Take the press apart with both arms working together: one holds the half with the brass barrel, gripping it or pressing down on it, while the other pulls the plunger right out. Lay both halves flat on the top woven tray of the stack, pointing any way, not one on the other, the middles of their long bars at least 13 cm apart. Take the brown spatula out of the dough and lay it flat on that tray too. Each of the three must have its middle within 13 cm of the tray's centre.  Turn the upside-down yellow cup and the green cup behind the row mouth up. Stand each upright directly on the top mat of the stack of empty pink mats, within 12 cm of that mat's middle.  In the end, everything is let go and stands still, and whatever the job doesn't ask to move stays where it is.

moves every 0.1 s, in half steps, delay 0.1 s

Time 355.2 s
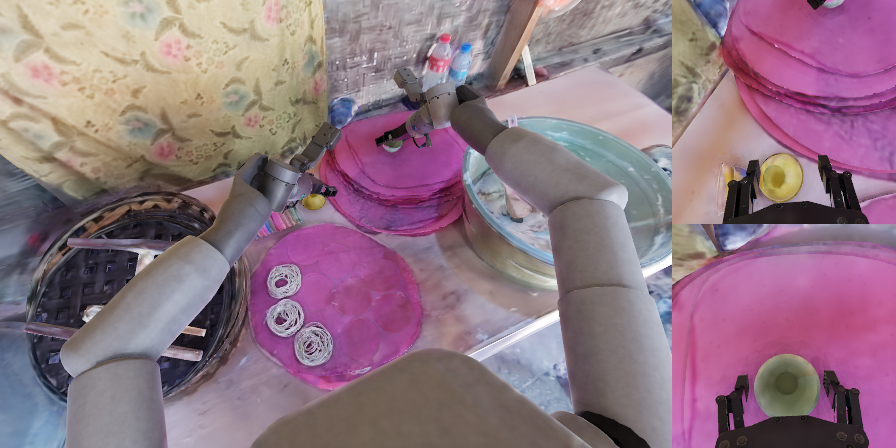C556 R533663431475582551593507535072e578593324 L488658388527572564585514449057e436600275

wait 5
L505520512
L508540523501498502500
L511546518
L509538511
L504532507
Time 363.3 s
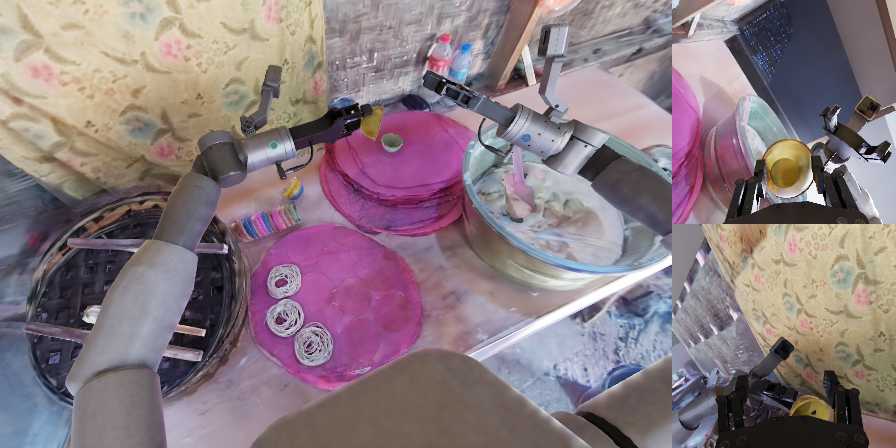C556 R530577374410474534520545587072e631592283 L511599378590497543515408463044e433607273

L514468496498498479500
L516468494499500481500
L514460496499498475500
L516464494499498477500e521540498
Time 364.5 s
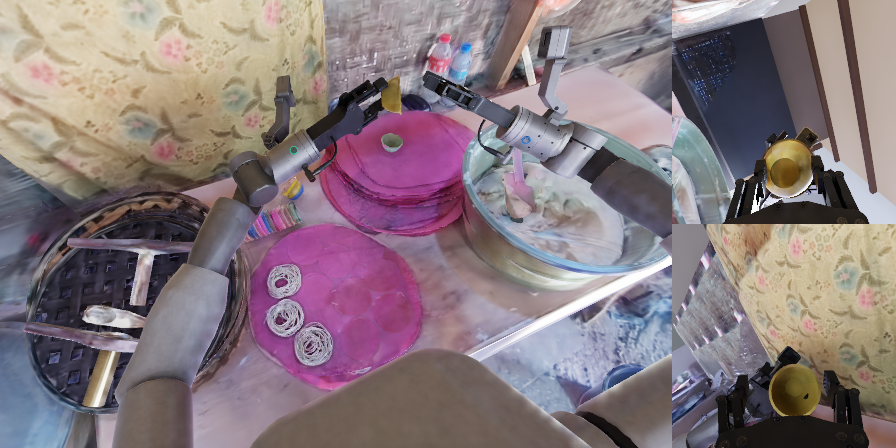C556 R530577374410473534519545587072e631592283 L517585377582467546481407468044e439621272

L502482499500500492500
L500490500
L500490500
L500492500
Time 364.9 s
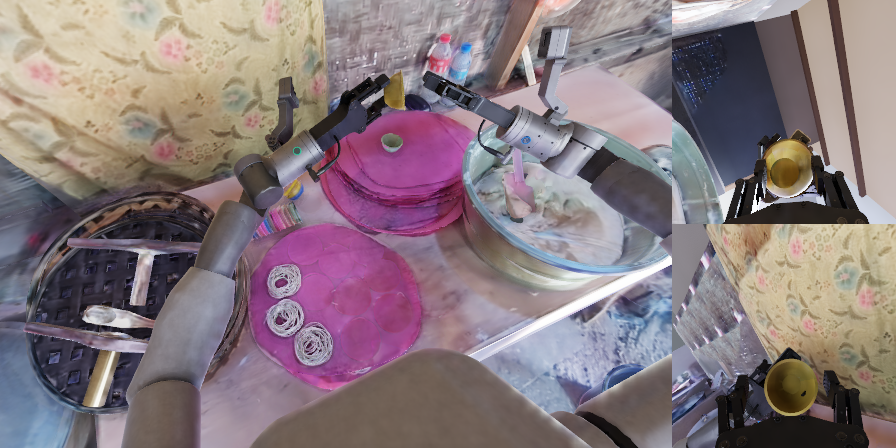C556 R530577374410473534519545587072e631592283 L518584376581464546477408469044e441623271

L500492500
L498492499
L500492500
L500494500
L500496500
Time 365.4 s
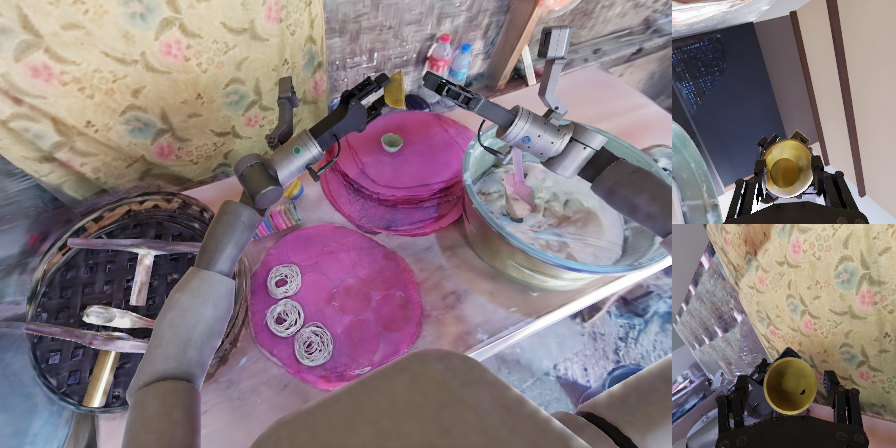C556 R530577374410473534519545587072e631592283 L518583376581463547476408469044e441623271

hold
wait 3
R485508502
R474516503
R474516503
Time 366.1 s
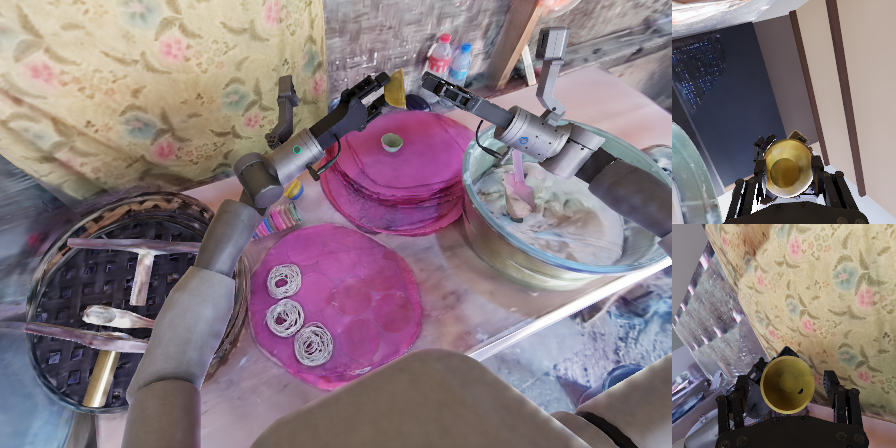C556 R528578374410473534519545587072e630592283 L518583376581463546476408468044e441623271

R479512502
R479508502
R481506501
R488502498
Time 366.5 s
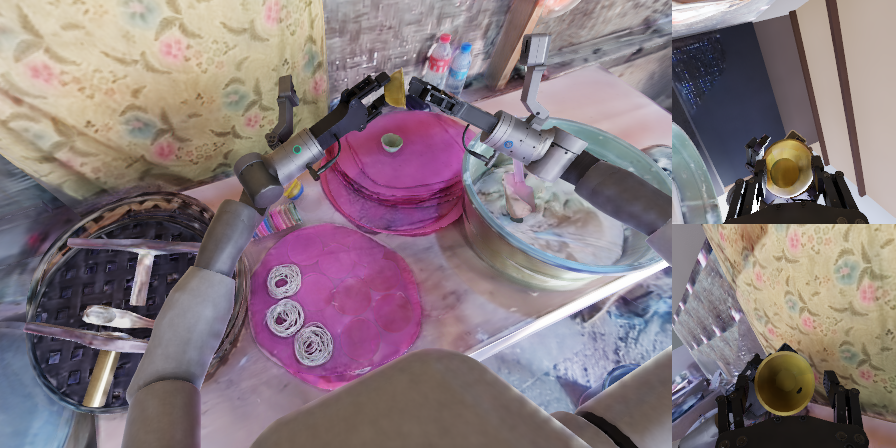C556 R524581375410473534519546587072e629592286 L518583376581463546476408468044e441623271

R490502499
R485502500
R484504499
R484502499
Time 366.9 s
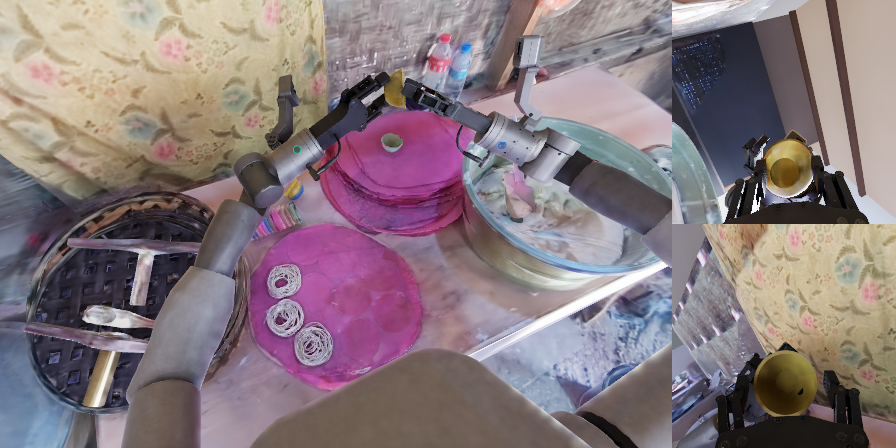C556 R522581375410473534519546587072e628591287 L518583376581463546476408468044e441623271

R489502501
R494500498502498501494
R498500499502500501494
R499500502500500500488
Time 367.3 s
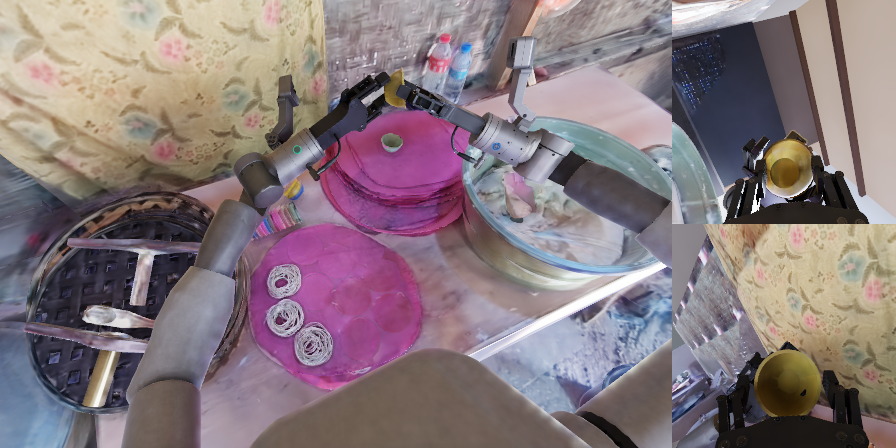C556 R520582375410473533518545587071e628591289 L518583376581463546476408468044e441623271

R500500500500500500488
R500498500500500500488
R500498500500500500488
R500498500500500500488
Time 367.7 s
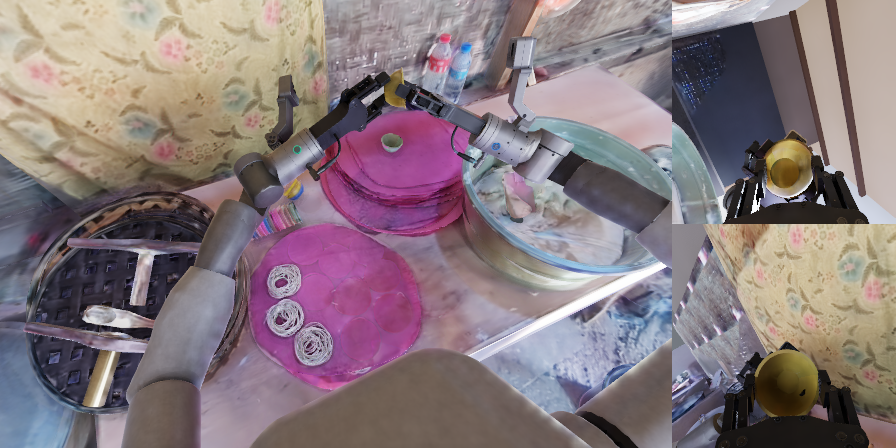C556 R520582375410473533519545587058e628591289 L518583376581463546476408468044e441623271

R500500500500500500494
R500500500500500500494
R500500500500500500494
R500498500500500500504
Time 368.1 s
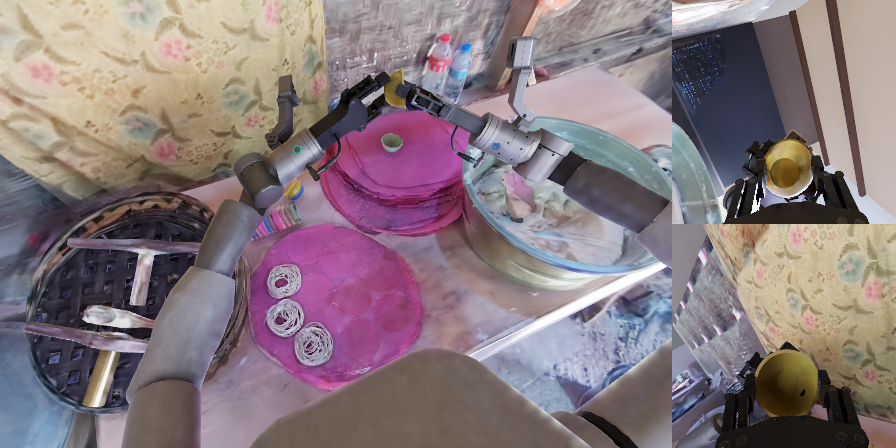C556 R520582375410473533519545587057e628591289 L518583376581463546476408468044e441623271

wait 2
L500500500500500500514
L500500500500500500514
L500500500500500500510
hold
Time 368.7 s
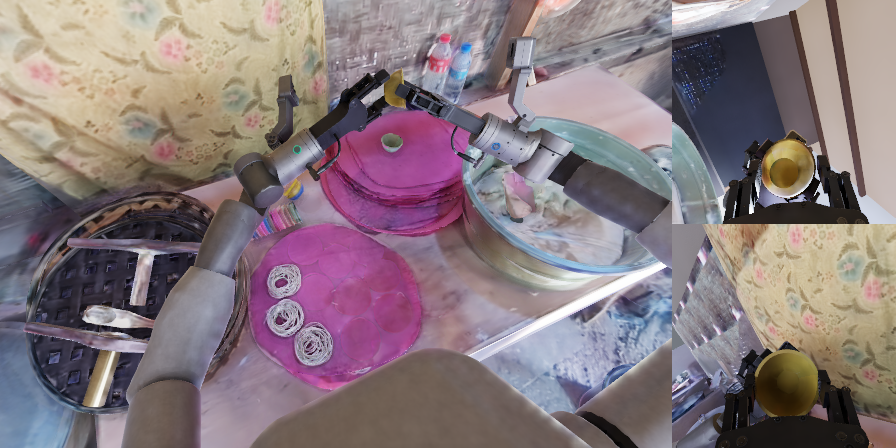C556 R520582375410473533519546587057e628591289 L518583376581463546476408468055e441623271

hold
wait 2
R527494500 L477506501
R555488498501502498500 L453512503
R557508517493512488500 L437508508499498502507
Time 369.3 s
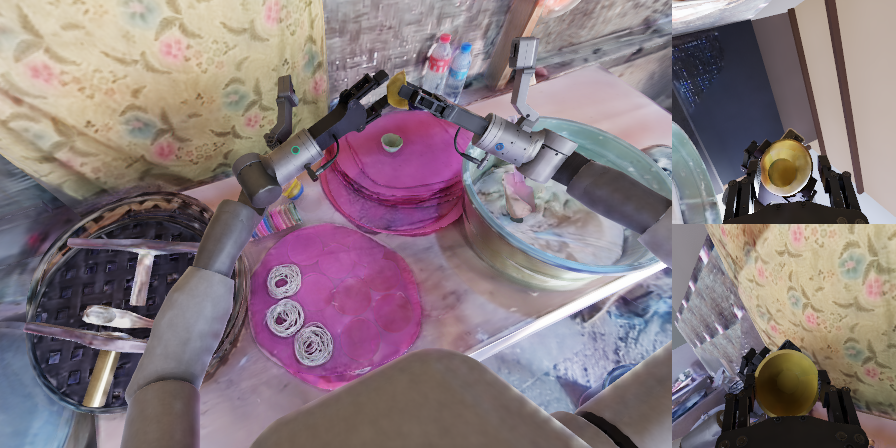C556 R523582374409474533518546587057e628592287 L516583376581463545476408468056e440622271

R539528530487516480500 L437496508499498502507
R524542532486518477500 L439480507500498500513
R517544534485518475500 L441474507500498500510e489488501
R513546533485518475500 L465484506500498500506e499496502
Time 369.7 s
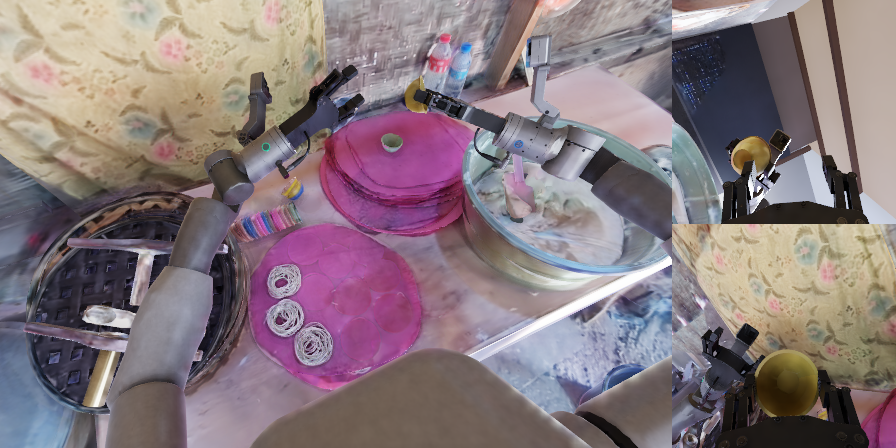C556 R530589380411489544533550580057e631592282 L506582377581463546476408468065e436621270

R514542536485518475500 L484492506
R513546533485518475500
R511544534485518475500 L499504502
R511546534485516475500 L500504500
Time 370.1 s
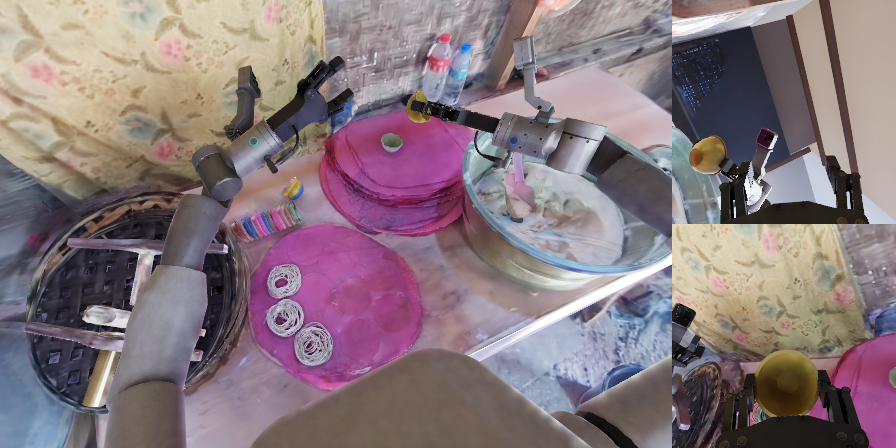C556 R534602389420516557557551565057e631592283 L501579377580463546476408468071e435620271

R511542534485516475500 L500504500
R512544537485518475500
R510544536485518475500
R510546536485518475500
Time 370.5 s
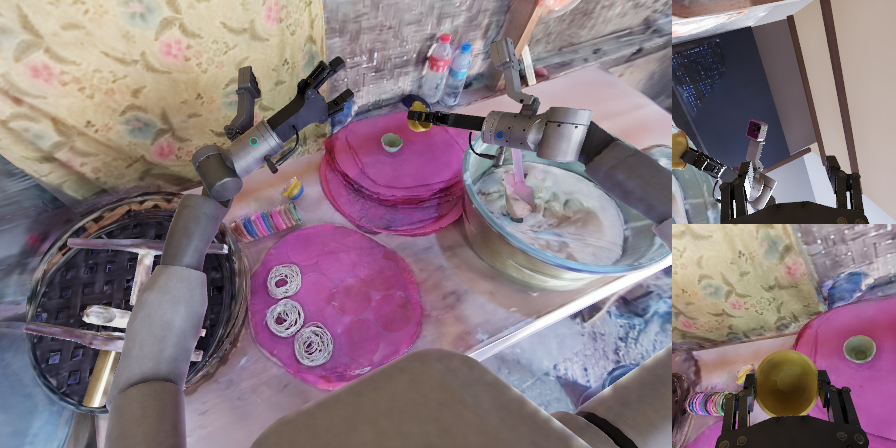C556 R537614396433539563574545550057e628591288 L501580377580463546477408468071e436620271

R510544536485518475500
R510544536483518474500
R509546538483518474500
R509548538485516475500
